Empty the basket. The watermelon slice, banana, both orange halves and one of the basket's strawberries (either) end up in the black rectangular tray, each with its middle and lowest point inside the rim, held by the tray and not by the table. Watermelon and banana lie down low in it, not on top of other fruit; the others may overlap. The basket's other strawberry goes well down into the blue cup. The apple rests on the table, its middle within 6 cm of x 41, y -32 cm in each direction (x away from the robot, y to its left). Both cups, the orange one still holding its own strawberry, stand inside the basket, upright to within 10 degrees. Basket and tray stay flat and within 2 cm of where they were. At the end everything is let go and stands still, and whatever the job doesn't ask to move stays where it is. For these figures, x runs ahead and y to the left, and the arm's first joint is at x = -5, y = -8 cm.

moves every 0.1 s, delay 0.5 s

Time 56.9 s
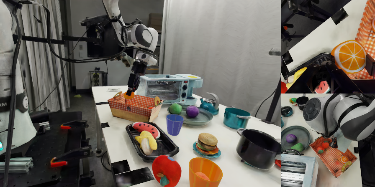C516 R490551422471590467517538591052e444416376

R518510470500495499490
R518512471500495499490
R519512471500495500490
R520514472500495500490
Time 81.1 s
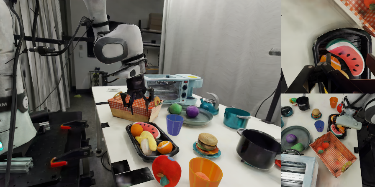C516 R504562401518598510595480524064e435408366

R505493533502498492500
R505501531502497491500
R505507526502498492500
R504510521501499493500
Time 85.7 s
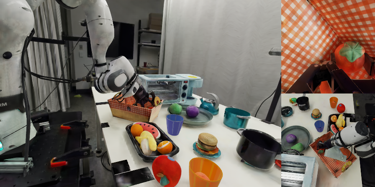C516 R521578443554582520577442527046e437440410

hold
hold
R499490501
R498478501
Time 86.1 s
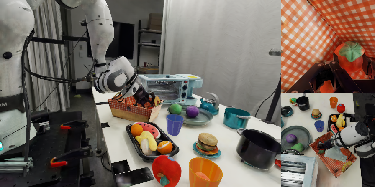C516 R521579443554582520577442527042e437440410

R494460501
R491451501
R490449501
R491451501
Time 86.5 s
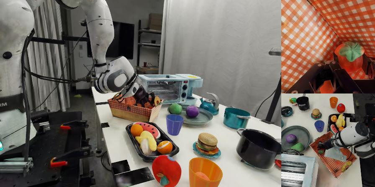C516 R521578443554582520577442527042e436439409

R494465499
R495478498
R498493497
R500498497
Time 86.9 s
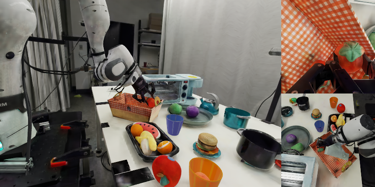C516 R519563445554581521577442527042e430429404

hold
hold
hold
hold
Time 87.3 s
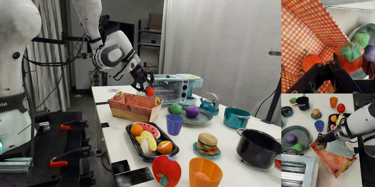C516 R518550445554582520577442527042e421420397

hold
hold
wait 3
R499493489497497502490
R497486477495493504490
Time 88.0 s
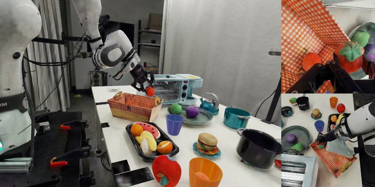C516 R518550445554582520577442527042e421419397

R497483467493491505490
R498485465493490505490
R500494465492490505490
R500497467493489506490
R503502464493489507490
R505505465494488507490
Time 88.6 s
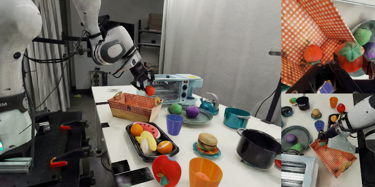C516 R517546439550584519577447535042e421415391

R504510467494488507490
R505511469494489506490
R505513469494490507490
R505513471495490507490
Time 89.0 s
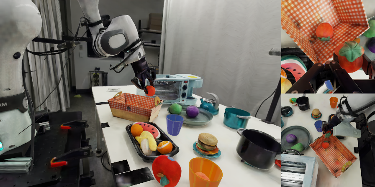C516 R516544424540590516574458552042e423408377

R507514470496489508490
R508515469496489507490
R508515471497490507490
R508516471497490507490
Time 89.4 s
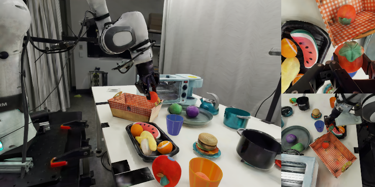C516 R517548410528595513568471568042e429407368

R508516471497490508490
R509517471496490508490
R509517473497490508490
R506512484498494505490
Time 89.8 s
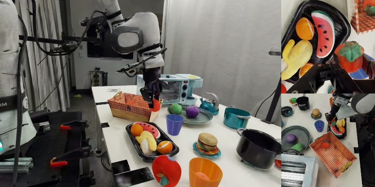C516 R519554396515598510559483579042e435408366

R505514491499497502490
R502517496499497501490
R502521493499497502490
R505517492
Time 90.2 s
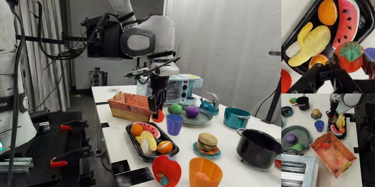C516 R521560384503600507547493588042e441411366

R504511496500499501490
R502509498
R502509499
R503508500
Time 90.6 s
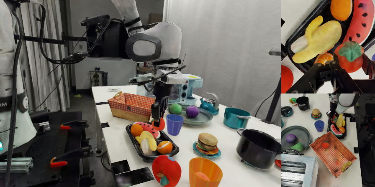C516 R522566379498600504542497591042e446414368

R502509500
R502509501
R502508501
R502505501500499500522
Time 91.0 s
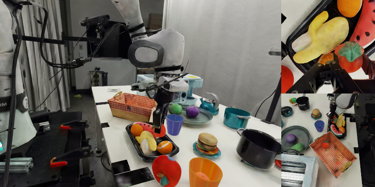C516 R523571377496600504541498591042e450417369

R502502501500499500522
R501502501500500500522
R501502500500500500514
R501502500500500500505
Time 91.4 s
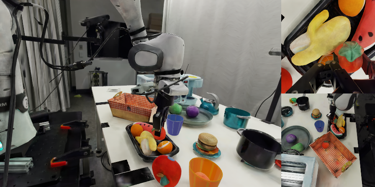C516 R523574376496600504541498591042e452419369

hold
hold
hold
hold
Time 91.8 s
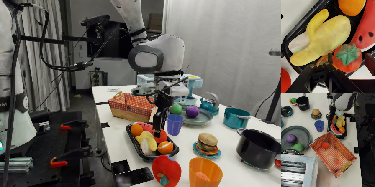C516 R523574377496600504540498592062e453419370

hold
R500485501
R501471501
R496465512
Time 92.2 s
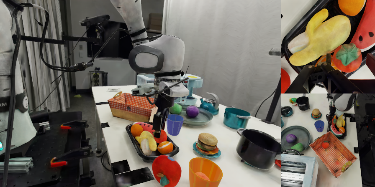C516 R523574377496600504540498592064e453419369

R491471521499499500500
R490483530498497499500
R490486532497497498500
R491486528498498499500
R491485528498498499500
R492485529498498499500
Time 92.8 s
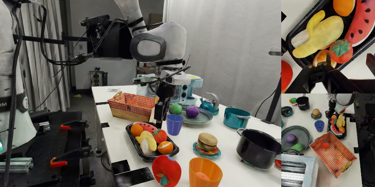C516 R523564380496600504539498592064e447414367

R493486530498498499500
R493486530498498499500
R494486530498497499500
R493486530498497499500
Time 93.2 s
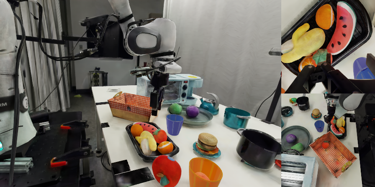C516 R520559393499600501535500594064e441412369

R493490532498498499500
R495494532497497499500
R496496531497497499500
R498507528497498499500
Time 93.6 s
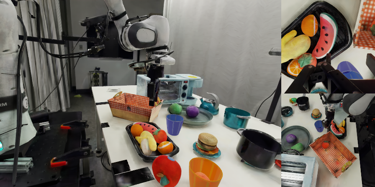C516 R518553406501600499531501595064e437410371

R499514522498498498500
R500517518498498499500
R500512516499498499500
R500505511
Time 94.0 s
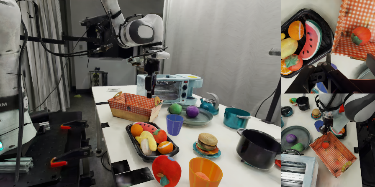C516 R516549419503600496527503596064e435411374

R500506506499499499500
R500508504
R500508505
R501507504
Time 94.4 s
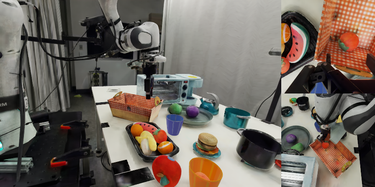C516 R515555428505600493523506597064e437415381

R500505504499500500500
R500506504
R500506504
R500503502
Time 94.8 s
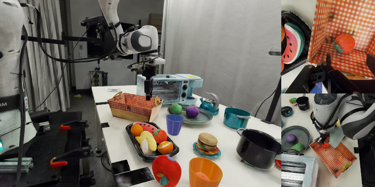C516 R515558431506600492522507597064e438417384

hold
hold
hold
R500513499500499500500
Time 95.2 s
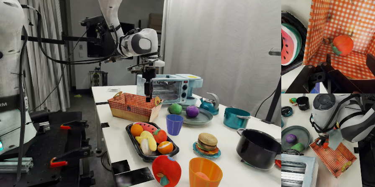C516 R515560433506599491521507597064e439418386

R500524497500498500500
R501531497
R502519498
R501511500
R501510500
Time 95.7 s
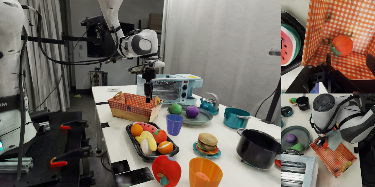C516 R516561433506599491521508597064e440420387

R501514499
R502512500
R501506500
R500505500
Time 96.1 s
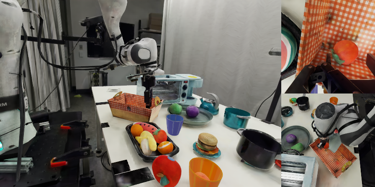C516 R516570432506599491520508598064e443424390

R501507500
R501509500
R501509500
R501505500500499500460
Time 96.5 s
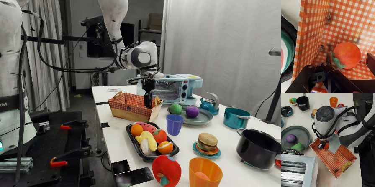C516 R516574431506599491520508598064e445426392

R501502500500499500460
R501500500500499500460
R500501500500500501460
R500501500500500501460
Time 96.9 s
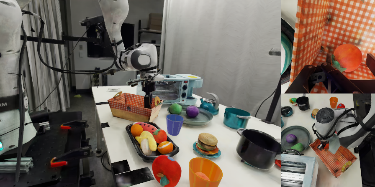C516 R516577431506599491520508598064e446427392

R500500500500500500460
R500500500500500500460
hold
hold
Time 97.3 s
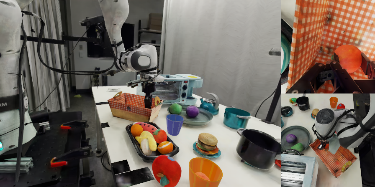C516 R516578431506599491519508598040e446428393

hold
R498489497
R495479495
R490461492
R487453490
R486450489
R487451488
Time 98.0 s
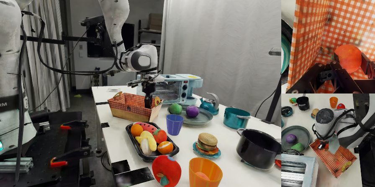C516 R516578431506599491519508598040e446427392

R491465491
R494478494
R498494498
hold
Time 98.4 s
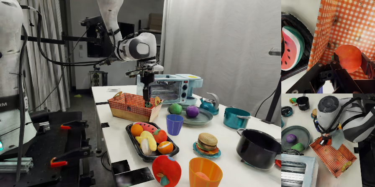C516 R513562429505599491519507598040e440418385

hold
hold
hold
R509496488501500500490
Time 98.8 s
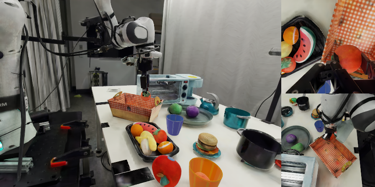C516 R510550426505599491519508598040e433410376

R518493476502500501490
R521492472
R522499478503499502490
R522505484503499502490
R527508483503500502490
R530509483502500502490
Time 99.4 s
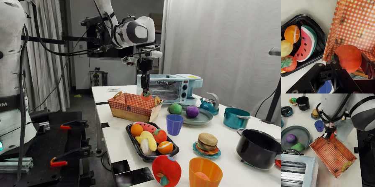C516 R512549423505599492519507598040e433410375

R528509488503499502490
R529510488503500502490
R526509488
R520507492
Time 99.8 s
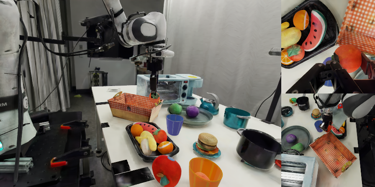C516 R521548413503600495519504598040e437411372

R515506496501499501490
R511505496
R511504496
R509503498
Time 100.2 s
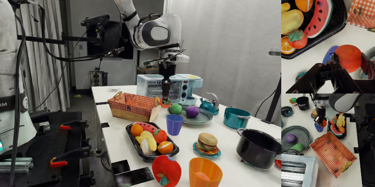C516 R533552406501600498519502598040e444414373

R508503499501500501490
R507504498
R507503498
R507503499
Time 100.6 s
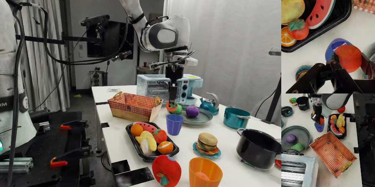C516 R538554403501600498519501598040e448417374

R506503499502500501490
R504503499
R502502500
R500501502
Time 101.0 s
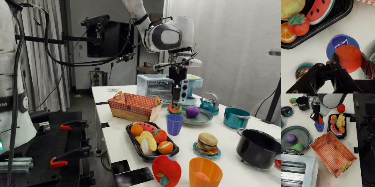C516 R541554401500600499519501598040e450419374

R500501503
hold
hold
R502512500
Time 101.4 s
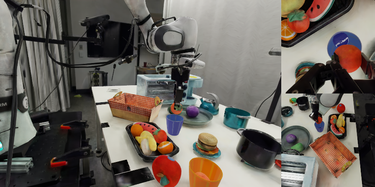C516 R543555400499600500519500598040e452420374

R502520499
R503520499
R502514501
R501509502
R501512501
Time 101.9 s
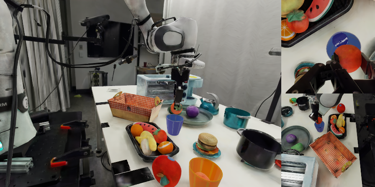C516 R543556401499600500519500598040e452420374

R501512500
R501507501
R500505501
R501506500
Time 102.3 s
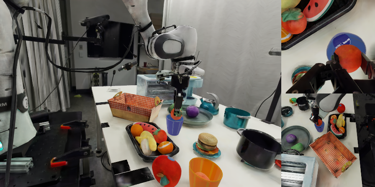C516 R544563400499600500519500598040e455424376

R501509500
R501508501
R500504501500499500514
R501501501500500500510
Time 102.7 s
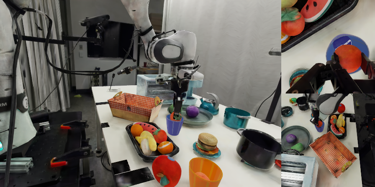C516 R544566400499600500519500598040e457426377

R501499500500500500510
hold
hold
R499502500
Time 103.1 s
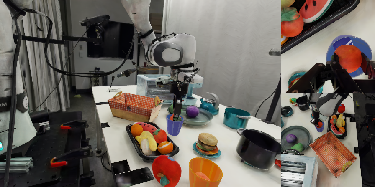C516 R544569400499600500519500598040e458427377

hold
hold
hold
hold
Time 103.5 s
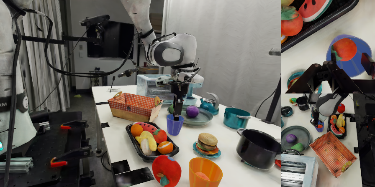C516 R544569401499600500519500598049e458427377

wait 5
R499495500
R499489500
R499485500
R500484500
R500488499500500499538
R500491499500500499538
R501494500500500500535
R501496500500500500525
R501497500500501500516
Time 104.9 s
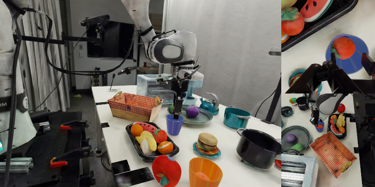C516 R544566401499600500519500598050e457425376

R501498500500501500506
R502498500
R502497501
R501498500
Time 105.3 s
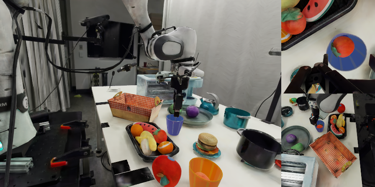C516 R543563400499600501518500598077e456424375

hold
hold
hold
hold
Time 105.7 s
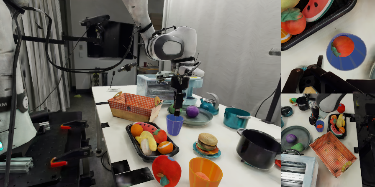C516 R544563400499600501519500598089e456424375

R498509500
R497517500
R498521501
R500514501
R501508501
R502507501
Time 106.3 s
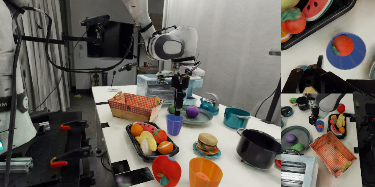C516 R544563400499600501519500598089e456424376

R501510501
R502511501
R501508501
R502507501
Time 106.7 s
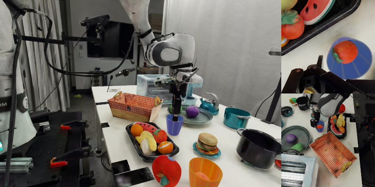C516 R542569400499600500519500598089e458427377

R501507501
R502506501500499499460
R502504502500499499460
R501501502500500500460
